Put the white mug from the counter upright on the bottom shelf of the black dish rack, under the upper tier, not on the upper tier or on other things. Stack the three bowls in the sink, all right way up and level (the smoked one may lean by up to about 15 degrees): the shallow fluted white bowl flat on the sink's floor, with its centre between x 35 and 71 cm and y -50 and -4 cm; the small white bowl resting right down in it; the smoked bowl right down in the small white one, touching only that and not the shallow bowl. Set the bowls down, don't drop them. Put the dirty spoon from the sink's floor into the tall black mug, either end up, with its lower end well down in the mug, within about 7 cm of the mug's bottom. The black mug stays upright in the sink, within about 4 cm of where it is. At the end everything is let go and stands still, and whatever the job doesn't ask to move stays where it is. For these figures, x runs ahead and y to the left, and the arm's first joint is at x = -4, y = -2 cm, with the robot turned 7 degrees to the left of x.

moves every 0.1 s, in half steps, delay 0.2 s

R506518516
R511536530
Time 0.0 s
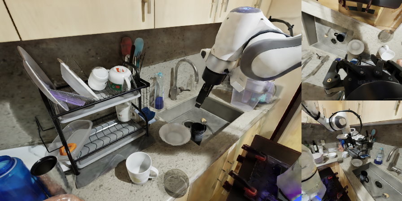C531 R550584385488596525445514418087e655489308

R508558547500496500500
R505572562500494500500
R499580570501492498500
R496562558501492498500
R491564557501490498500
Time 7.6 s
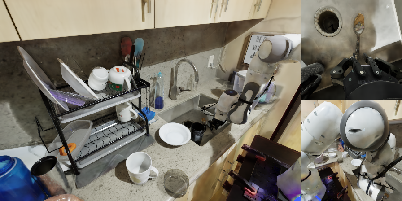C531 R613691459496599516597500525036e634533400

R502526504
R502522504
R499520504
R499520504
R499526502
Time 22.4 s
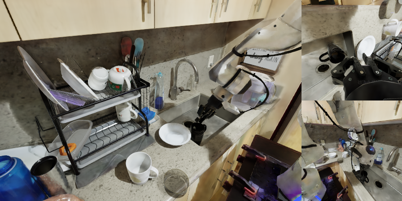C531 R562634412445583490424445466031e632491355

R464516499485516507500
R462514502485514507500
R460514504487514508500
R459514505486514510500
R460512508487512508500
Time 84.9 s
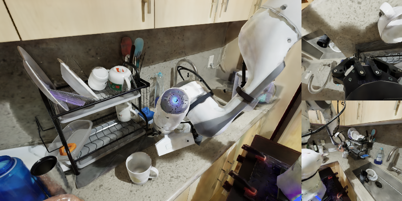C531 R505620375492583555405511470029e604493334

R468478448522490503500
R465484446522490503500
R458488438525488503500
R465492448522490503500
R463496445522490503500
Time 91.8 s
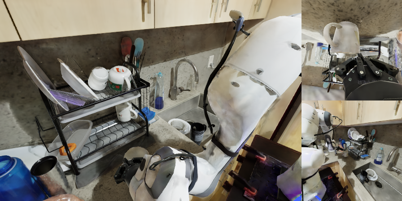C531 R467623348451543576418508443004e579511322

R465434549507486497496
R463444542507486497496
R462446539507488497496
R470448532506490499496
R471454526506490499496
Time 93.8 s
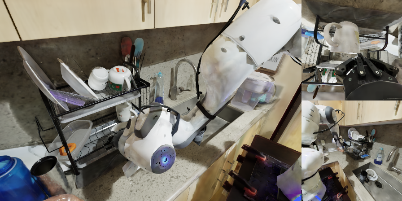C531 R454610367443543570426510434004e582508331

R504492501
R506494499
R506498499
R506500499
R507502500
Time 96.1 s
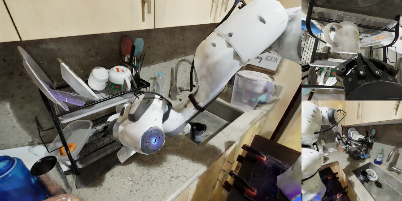C531 R446605379443542570426510434004e579512336

R430518551
R434520549
R440526543
R444530541
R447538536
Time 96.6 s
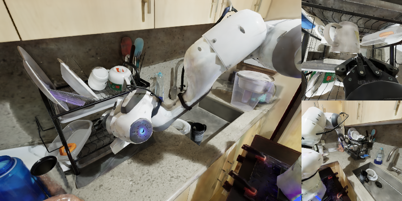C531 R439605387442541570427511433004e575517340

R451542534
R456550528
R461556524
R466558517
R471556514
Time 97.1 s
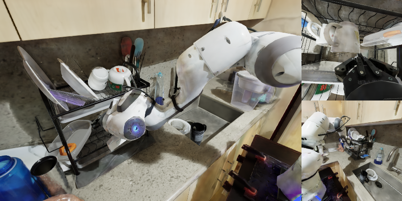C531 R433609393442541570427511433004e571524343

R474548509
R477540505
R479528505
R480520503
R480516503499502502527
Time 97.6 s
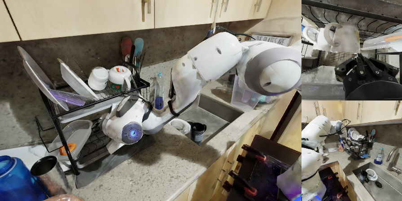C531 R432616395443542570427511433004e568529344

R483514503499502502527
R483516503499502502525
R488524499499502502515
R494528498498502499506
R497522498
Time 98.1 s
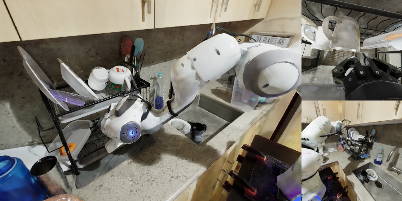C531 R430615396442541570426511433028e568531344

R498512499
hold
R503496500
R504494501
R504496501
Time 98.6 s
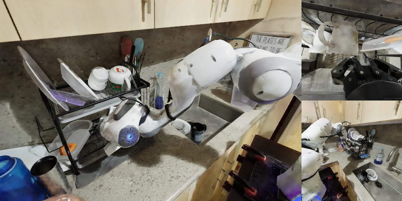C531 R429619395443542570426510434031e566534344

R506496499
R515490486
R527482472
R541472456
R555464446
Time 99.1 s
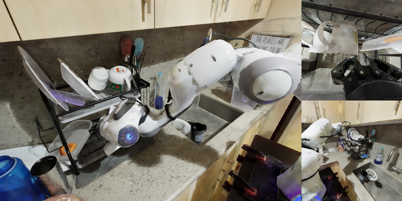C531 R429619395443542570426510434031e566533344

R571464435500502500532
R584466427499504502532
R577474440500504503529
R583478439500504503540
R583480439502504501534
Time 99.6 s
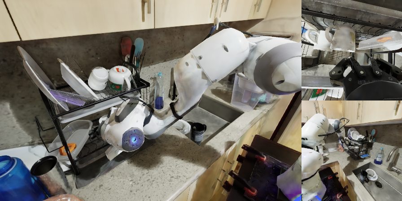C531 R434614385442543569427511432049e570525340

R574482447502502501524
R571482448502502504515
R566482451502502504505
R561484455
R555484461
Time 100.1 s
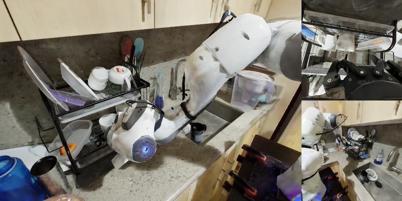C531 R443613375443544570427511433087e575517335

R546484469
R540484475
R535486478
R532486479
R531486478
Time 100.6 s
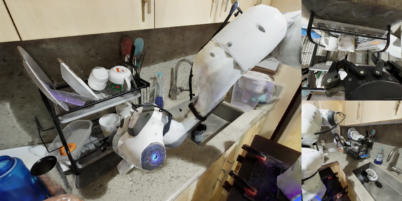C531 R449612369444544570426511433087e578512332

R531486478
R531486478
R527488482
R524488487
R519488491
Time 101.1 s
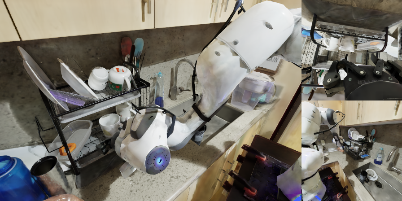C531 R452612366444544570426511433087e580511332

R517488493
R515488493
R512488494
R508490496
R504494501
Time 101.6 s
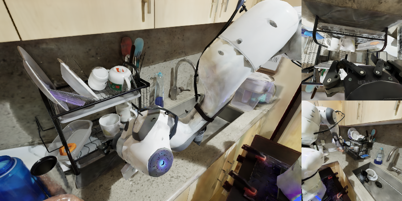C531 R453611365444543570426511434087e581509331

hold
hold
R498504503
R496504502
R496504499
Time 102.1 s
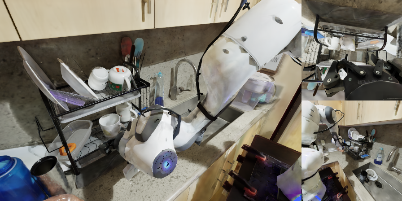C531 R455610365443542571426511434087e582508331

R496504499
R496504499
R496504499
R496502499
R496502499
R496502499
R497502500
R497502500
R497502500
R496502499
R496502499
R496502499
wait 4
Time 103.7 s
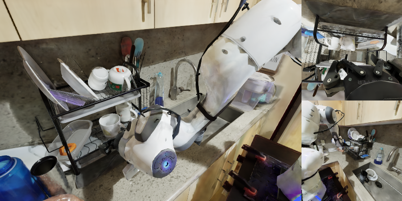C531 R454610365443542571426510434087e582508331

hold
hold
hold
hold
hold
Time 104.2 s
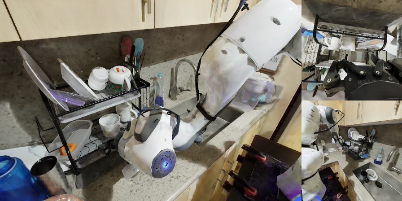C531 R454610365443542571426510434087e581509331

hold
hold
hold
hold
hold
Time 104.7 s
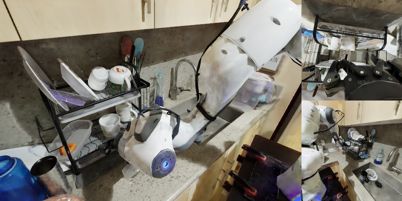C531 R454610365443542571426510434087e581509331

done
